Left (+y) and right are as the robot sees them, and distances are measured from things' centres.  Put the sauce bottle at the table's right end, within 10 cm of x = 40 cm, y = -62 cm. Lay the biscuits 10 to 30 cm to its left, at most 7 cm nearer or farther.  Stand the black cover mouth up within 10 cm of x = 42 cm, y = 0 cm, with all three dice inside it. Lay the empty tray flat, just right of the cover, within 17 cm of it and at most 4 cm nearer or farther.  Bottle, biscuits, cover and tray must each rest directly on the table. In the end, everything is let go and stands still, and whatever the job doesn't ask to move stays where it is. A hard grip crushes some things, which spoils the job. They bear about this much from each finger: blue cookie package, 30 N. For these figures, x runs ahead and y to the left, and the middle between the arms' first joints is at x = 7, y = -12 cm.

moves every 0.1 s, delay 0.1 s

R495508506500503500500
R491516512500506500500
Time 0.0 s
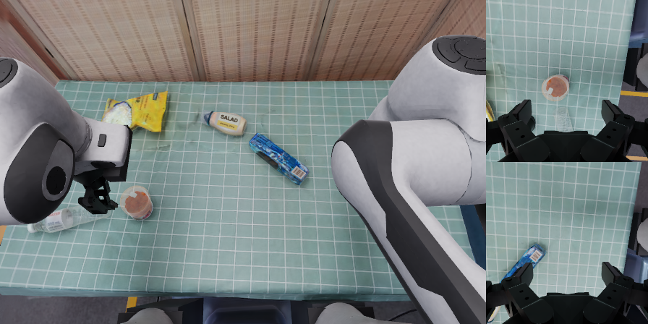C567 R558642301500600498505498400085e564555185 L433642295498600498504498400085e439556178

R484527520500510500500
R479537525499513500500
R479538524498513501500
R478541525498514501500
R478541526498515501500
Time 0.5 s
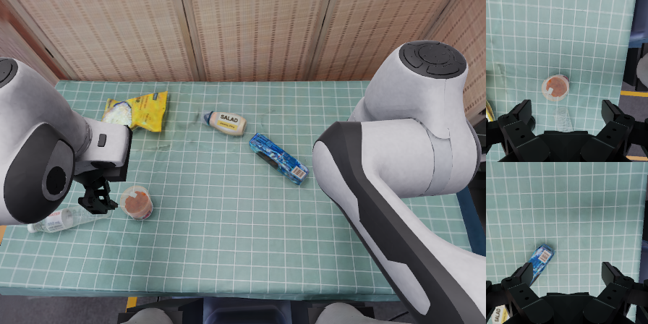C567 R553651308501600500493500400085e562551194 L433642295498600498504498400085e439556178

R477541528499515501500
R476541530499516501495
R476541531499516501495
R477541532498516502500
R477541533498516502500
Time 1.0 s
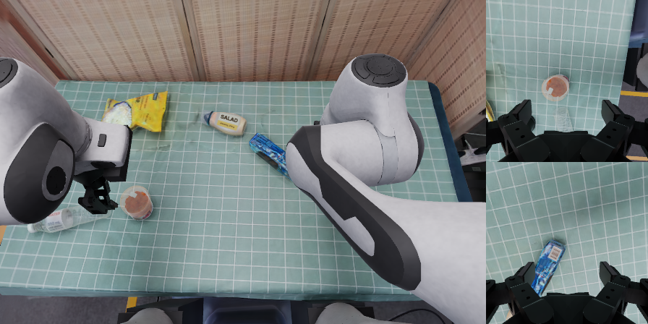C567 R545662315502600501477502403080e560548208 L433642295498600498504498400085e439556178

R477542534498517502500
R478542534498517502500
R477543534498516501500
R478544534498516501500
R479543534499515500500
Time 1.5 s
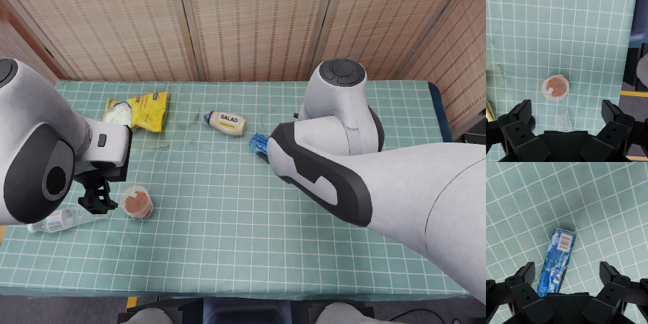C567 R537675325500600501459501409080e558548227 L433642295498600498504498400085e439556178

R481542533499514500500
R483538530499513499500
R485534526499511500500
R487529522499509500500
R489523518500507500500
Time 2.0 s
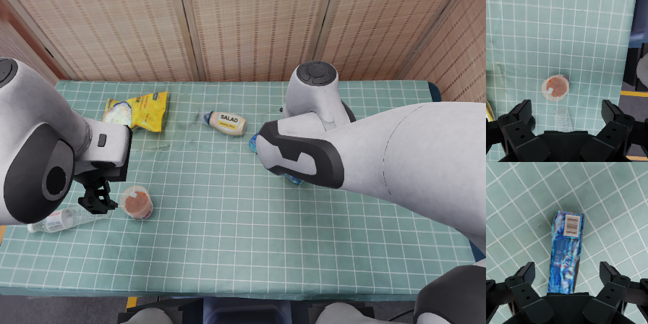C567 R531686334499600500445500417080e557552244 L433642295498600498504498400085e439556178

R491520515500506499500
R492517513500505499500
R492516511500504499500
R493515511500503499500
R494515511500503499500
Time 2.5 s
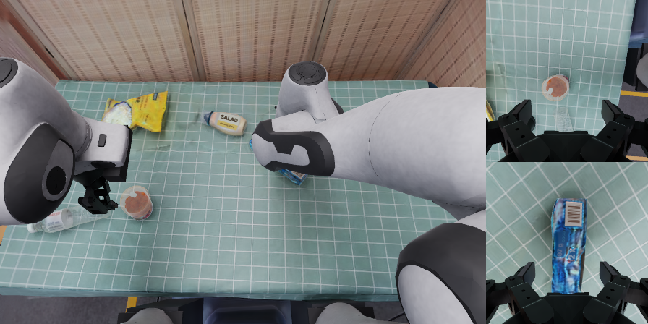C567 R528691337499600500439500421080e556554251 L433642295498600498504498400085e439556178

R495515511500503499500
R496515510500503499500
R497513508
R499511507
R500509505
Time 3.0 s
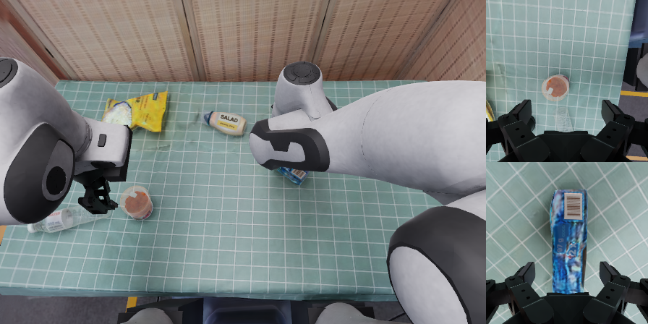C567 R526693339499600500437499422080e556556254 L433642295498600498504498400085e439556178

R500508505
R500508504
R500508504
R500507504
R500506503
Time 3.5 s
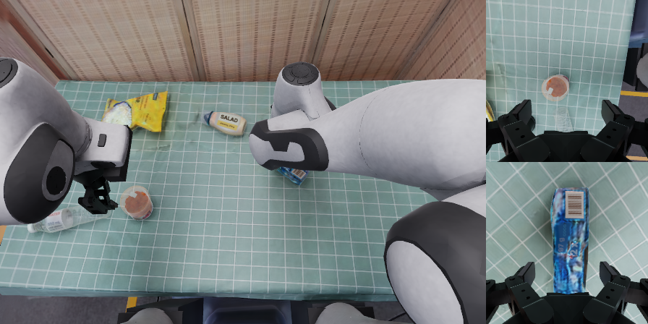C567 R526694340500600500437500423080e556556255 L433642295498600498504498400085e439556178

R500503502
hold
hold
R500498500
R500498499
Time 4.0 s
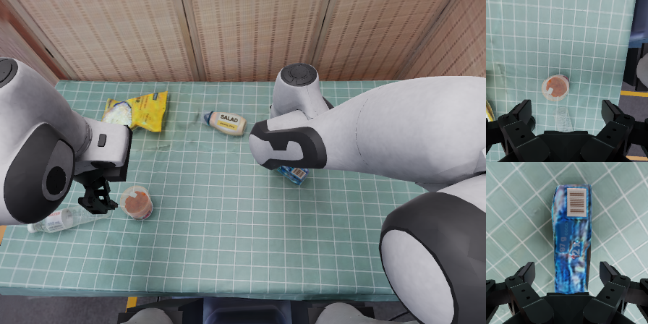C567 R526695341500600500436500423080e556557257 L433642295498600498504498400085e439556178

R500498499
R501499498
R501499499
R501499499
R501499499
R501499499
R501499499
R501499499
R501499498
R500499498
R500499498
R500499498
R498508496500501500500
R496516493
R496524493500502500500
R496529495
R497530499
R498528501
R498524503
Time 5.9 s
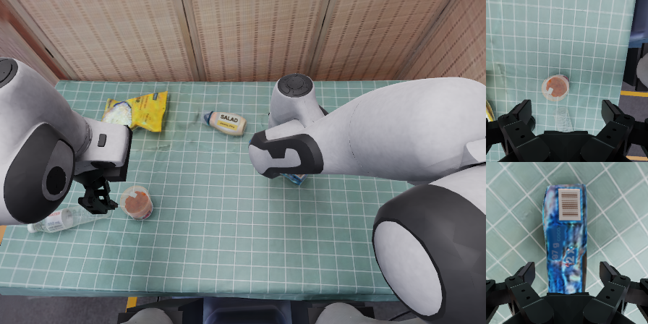C567 R525701338501600500435500424080e555559259 L433642295498600498504498400085e439556178

R498520504
R498518504
R497517505
R497517505
R497516505
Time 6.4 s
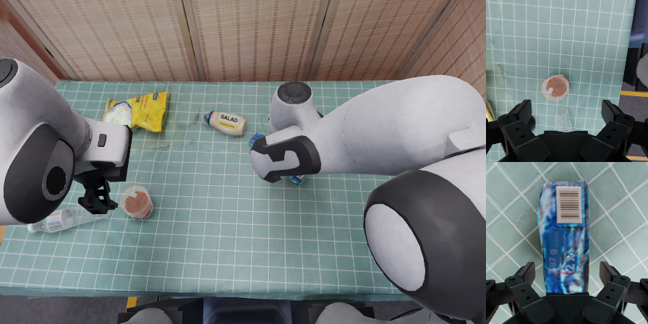C567 R525706338501600500435500424080e554561263 L433642295498600498504498400085e439556178

R497513505
R497510505
R497508506
R497507506
R498507506
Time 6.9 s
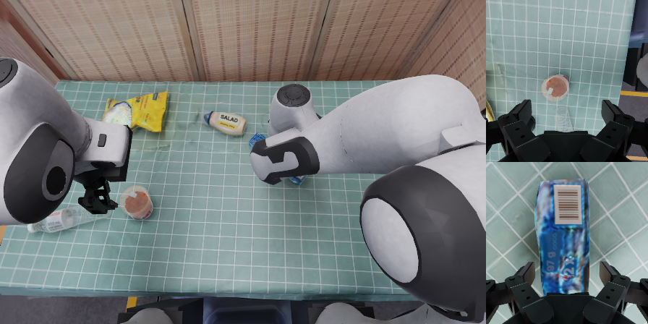C567 R525708337501600500435500424080e554562264 L433642295498600498504498400085e439556178

R498507506
R498506504500501500469
R499504503500501500469
R499501501500500500472
R500499500500500500482
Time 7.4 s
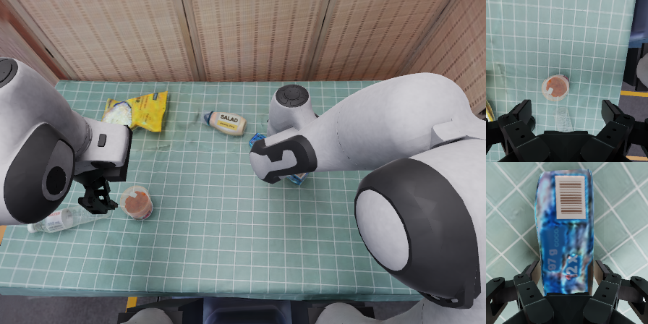C567 R525710339500600500435500424062e554563266 L433642295498600498504498400085e439556178

R500498500500500500491
R501498499
R501498499
R501498499
R501498499
R501498499
R501498499
R501498499
R501498499
R501498499
R501498499
R501498499
R501498499
R501498499
R501498499
R500499498
R500499498
R500500498
R500500498
R500500498
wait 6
R500487499
R500475499
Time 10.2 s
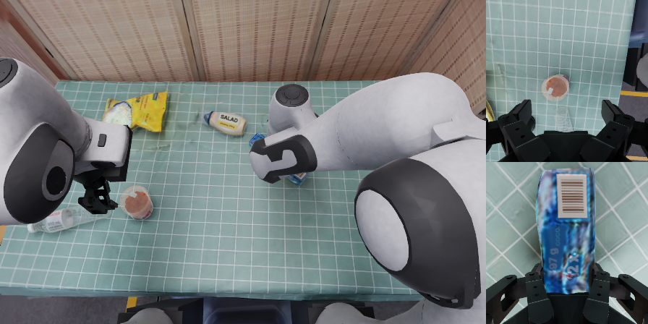C567 R525710339501600500434500424048e554563265 L433642295498600498504498400085e439556178

R506464491500506501500
R511457482500512501500
R520465470500518501500
R526476461500522501500
R521488465500519500500
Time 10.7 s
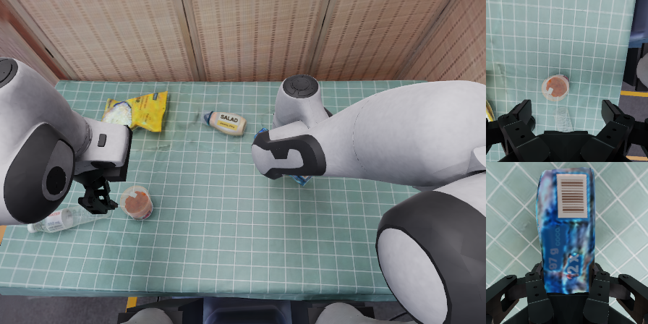C567 R528699335500600500427500432048e555557256 L433642295498600498504498400085e439556178

R523496464500520500500
R523500465501522501500
R519501473502519501500
R521501472503521501500
R523501470503523501500
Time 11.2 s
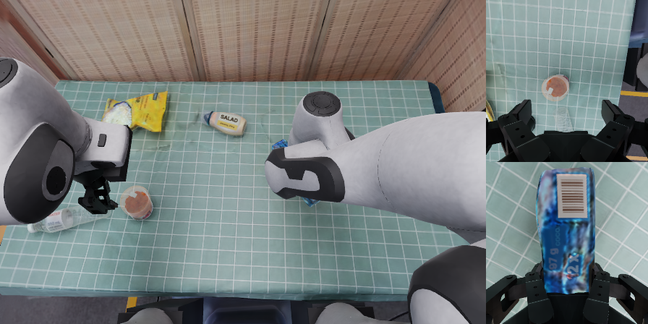C567 R537697322501600497413500451048e557552245 L433642295498600498504498400085e439556178

R519500476503519501500
R519499476503519501500
R518499479504518501500
R516499481504517501500
R514499484504515501500
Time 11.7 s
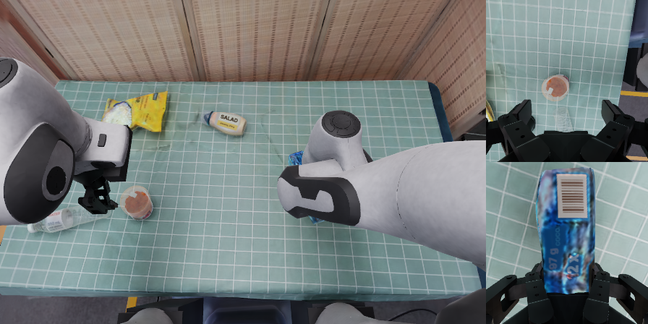C567 R545698312501600497404500472048e559550238 L433642295498600498504498400085e439556178

R512499488503513501500
R510498491503511501500
R508498494503509501500
R507499496503508501500
R506499497503508501500
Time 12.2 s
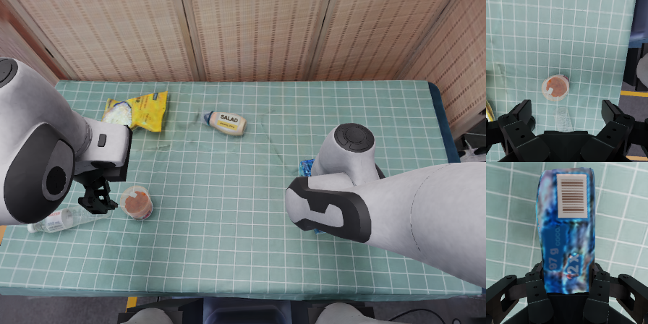C567 R549698305501600497401500484048e560549233 L433642295498600498504498400085e439556178

R506499497503508501500
R506500498503507500500
R505499499503506500500
R504499502504505500500
R502499504504503501500
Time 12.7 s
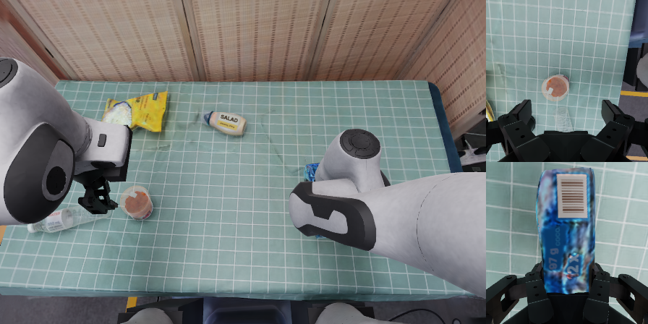C567 R551698302501600497400500491048e560548231 L433642295498600498504498400085e439556178

R501499505503502501500
R501499506503502501500
R501499506503502501500
R501500505
R500500503
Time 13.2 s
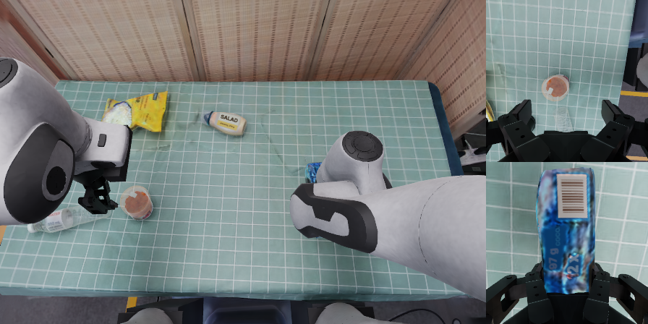C567 R552698303500600500400500493048e560548230 L433642295498600498504498400085e439556178

hold
hold
hold
hold
R499509500
R499516500
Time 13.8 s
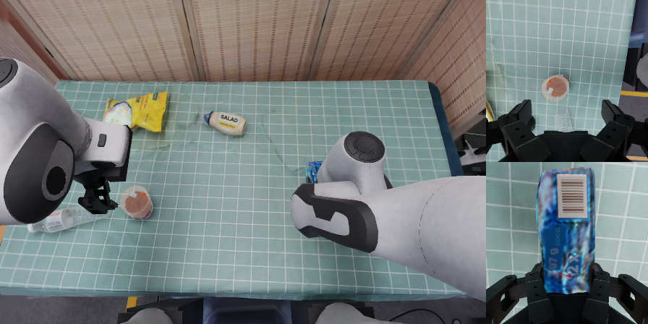C567 R552698304500600500400500494048e560548230 L433642295498600498504498400085e439556178

R499517500
R499521500
R499521501
R499521501
R500520502
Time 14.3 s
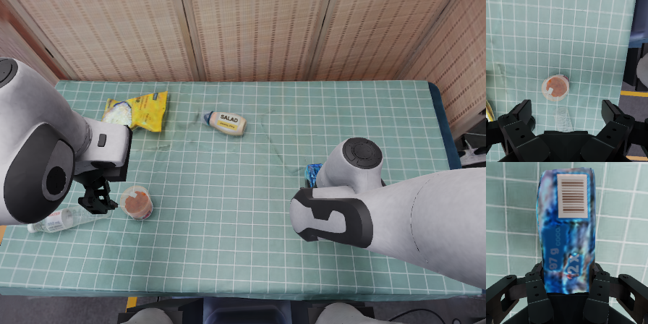C567 R552703303499600501400499494048e560549235 L433642295498600498504498400085e439556178

R500517502
R500516503
R500515504
R500516504
R501514505
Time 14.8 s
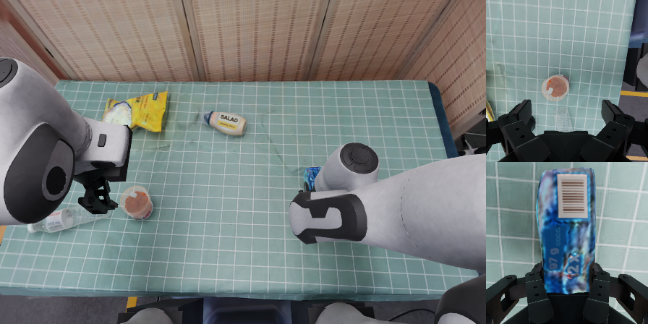C567 R552706302499600501400499494048e560550240 L433642295498600498504498400085e439556178

R500512505
R500509505
R500507506
R500506506
R500505506
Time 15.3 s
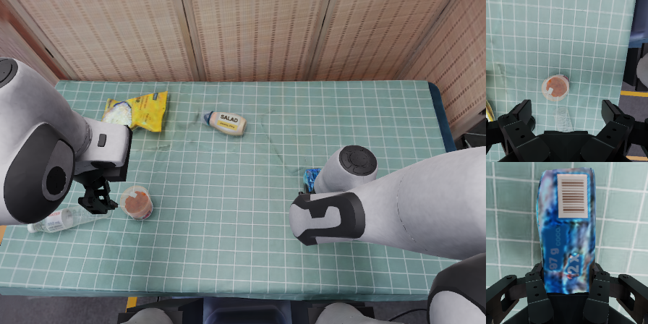C567 R552708302499600501400499494048e560551243 L433642295498600498504498400085e439556178

R500505505
R500504503499499499532
R500503502499500499532
R500501500499500500528
R500500499500500500519
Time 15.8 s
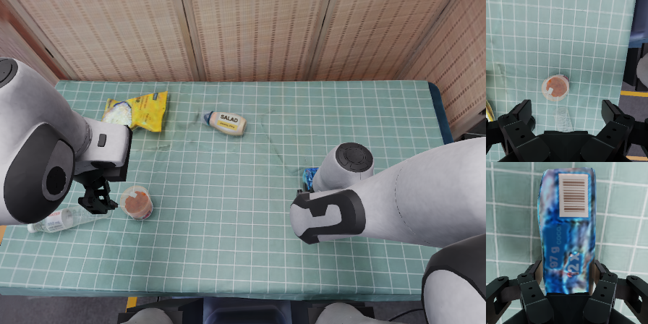C567 R552710304500600500400500493065e560552246 L433642295498600498504498400085e439556178

R500499498500500500510
R500499498
R500499498
R500499498
R500499498
R500499498
R500499498
R500499498
R500499498
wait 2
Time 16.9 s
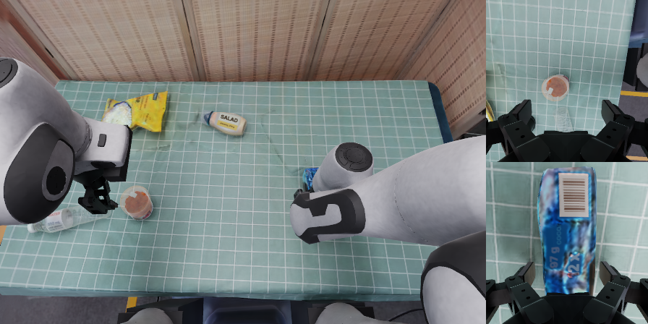C567 R552710304500600500400500494080e560552246 L433642295498600498504498400085e439556178

hold
hold
hold
hold
hold
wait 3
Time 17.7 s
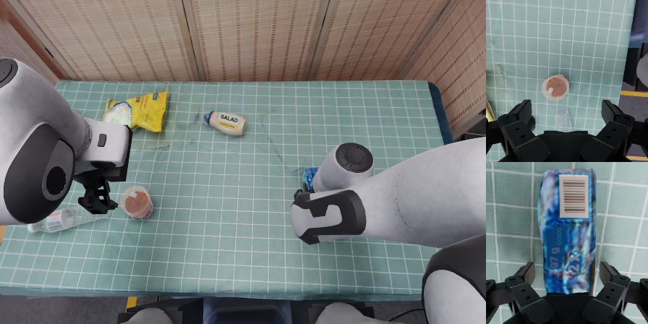C567 R552710304500600500400500494080e560552245 L433642295498600498504498400085e439556178

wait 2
R499489500
R499477500
R496459504499498500500
R492444506499496500500
R483447516500491500500
R474455525500486500500
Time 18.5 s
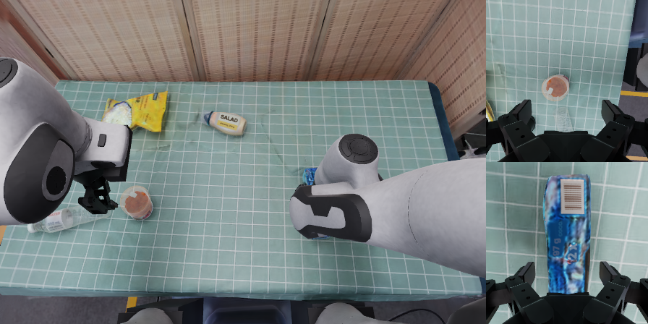C567 R551700305501600500400501492080e560549236 L433642295498600498504498400085e439556178

R470468528499484501500
R466484532498483501500
R465495535497482501500
R465503538497482501500
R464509540496482500505
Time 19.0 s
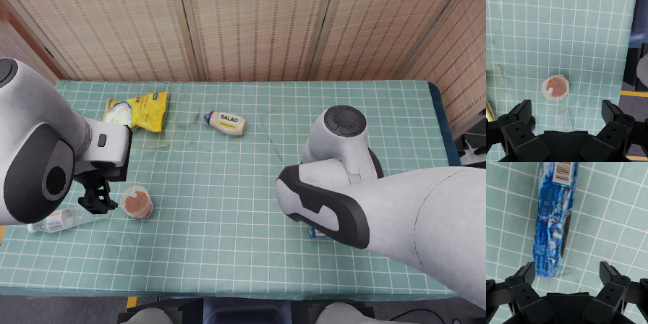C567 R541688315500600504404501473080e559548229 L433642295498600498504498400085e439556178

R464512542496481500505
R464513543495481499500
R465513544496480499500
R465512545496480499500
R465512545496480499500
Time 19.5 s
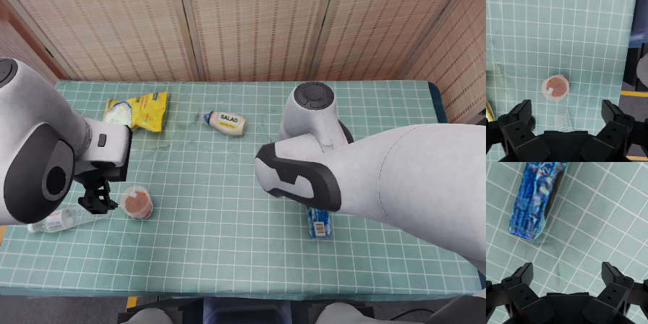C567 R528688327499600503412501453085e556551241 L433642295498600498504498400085e439556178

R465512545497480498500
R465512545497480498500
R465513545497481498500
R465513545497481499500
R465513546497481499500
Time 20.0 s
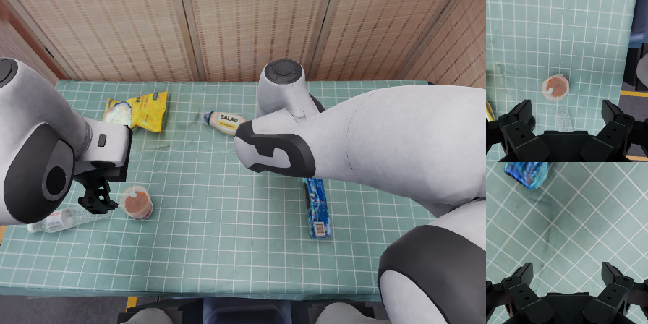C567 R515689341499600503425501434085e553556253 L433642295498600498504498400085e439556178

R466513546497480498500
R466513546497480498500
R465513546498480498500
R465514546498481498500
R466514545498482498500
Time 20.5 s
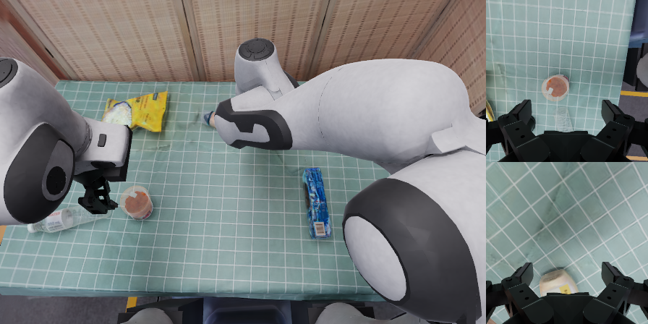C567 R503690354499600502441501419085e549563264 L433642295498600498504498400085e439556178

R469513542498483498500
R474513538498485498500
R479512533498487498500
R485512526498490498500
R487511522498492498500
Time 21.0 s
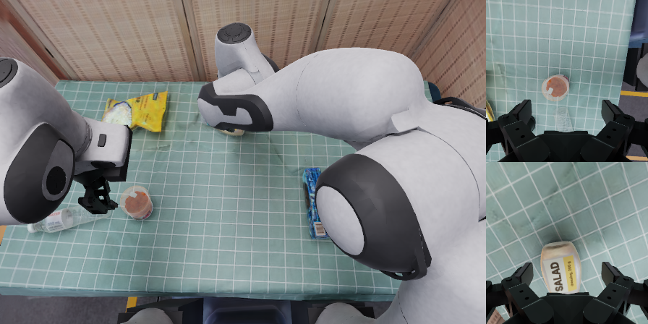C567 R493691364499600502457501410085e546571273 L433642295498600498504498400085e439556178

R489510519498493498500
R490509518498494498500
R491509517498494499500
R492509516499494499500
R492510515499494498500
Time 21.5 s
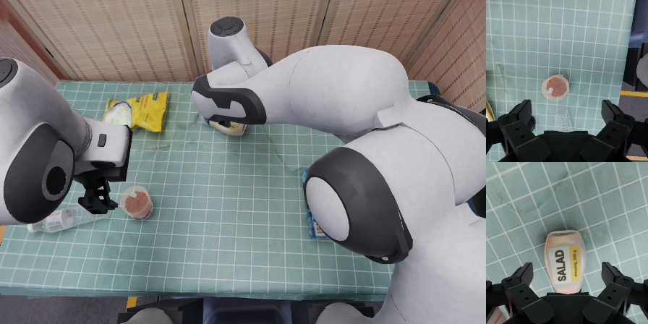C567 R489691369499600501462500407085e544574276 L433642295498600498504498400085e439556178

R493510514499495498500
R494509512498496498500
R496509510498497498500
R498508509499497498500
R499508508499498498500
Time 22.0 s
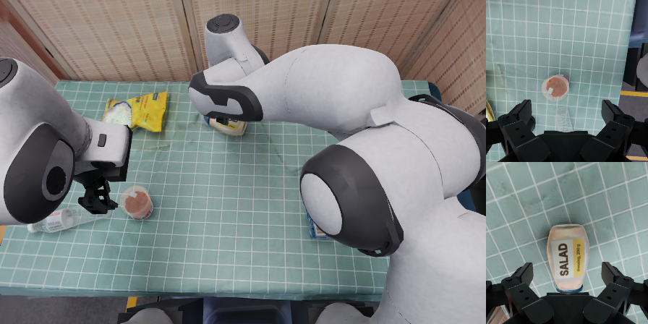C567 R487691371499600501466500406085e543577278 L433642295498600498504498400085e439556178

R499508507499498498500
R499508506
R499508506
R498506505
R499503503
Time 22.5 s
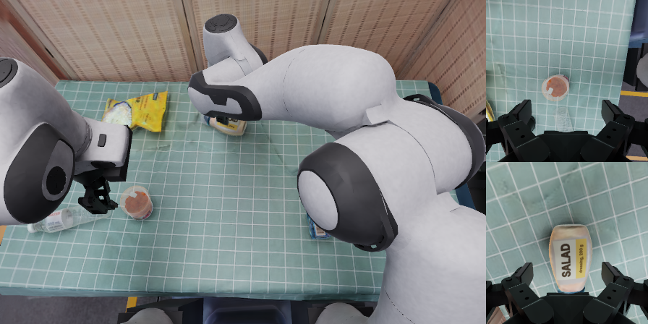C567 R487693372500600500467500406085e543578279 L433642295498600498504498400085e439556178

hold
R500498500
R500497499
R501498498
R501498498
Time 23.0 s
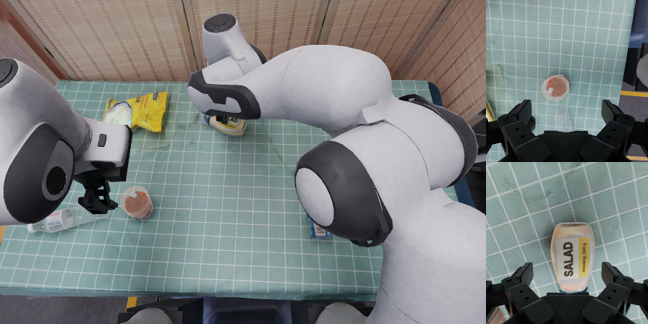C567 R487694373500600500467500406085e542580281 L433642295498600498504498400085e439556178

R501499498
R502499498
R502499498
R501499498
R501499498
R501499498
R501499498
R502499498
R502499498
R501499498
R501499498
R501499499
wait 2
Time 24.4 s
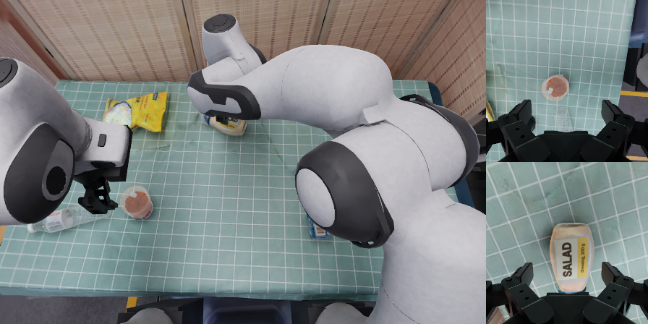C567 R487694372500600500467500405085e542580280 L433642295498600498504498400085e439556178

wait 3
R498511497
R496522493
R496531494
R495535498
R495534502
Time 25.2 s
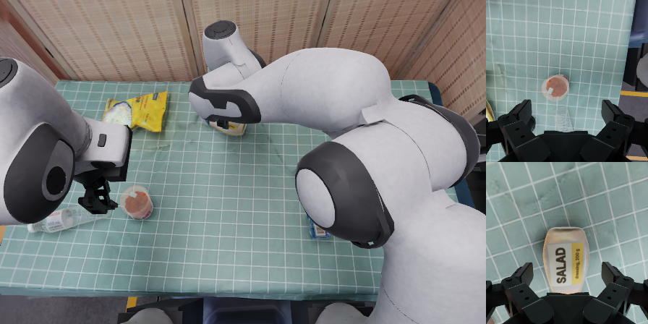C567 R487698369501600498468499405085e542580281 L433642295498600498504498400085e439556178

R495531506
R494527507
R494522508
R494519508
R494518508
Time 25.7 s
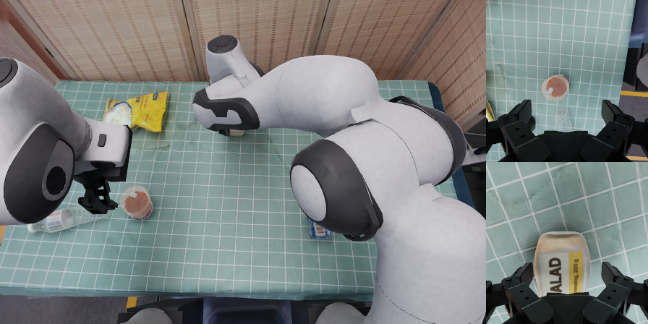C567 R488706368501600498468498405085e541583282 L433642295498600498504498400085e439556178

R494517509
R494518509
R493516509
R493514509
R493512508
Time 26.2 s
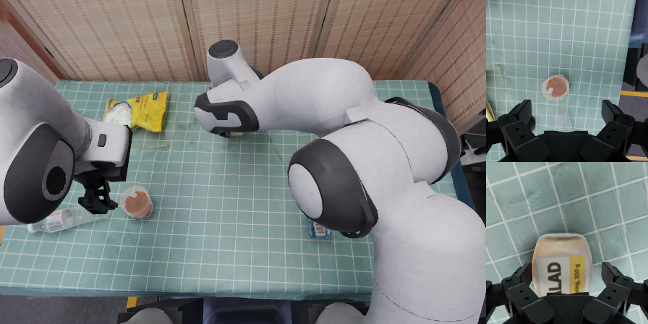C567 R488709368501600498469499405085e541584283 L433642295498600498504498400085e439556178

R493511508
R493511508
R493511508
R493510508
R495506507501500501460
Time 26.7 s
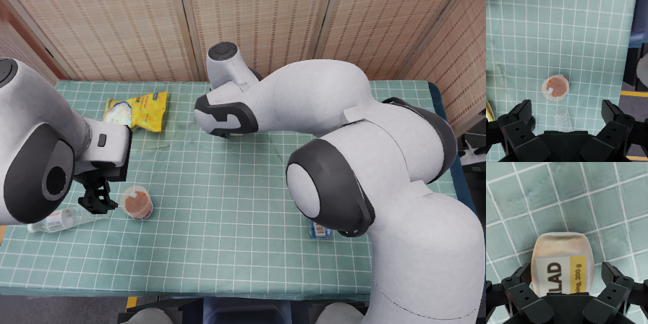C567 R487711369500600499468499405085e540585284 L433642295498600498504498400085e439556178

R497502506501500500460
R500498505500500500460
R501497502500500500460
R501498500500500500460
R501498499500500500460
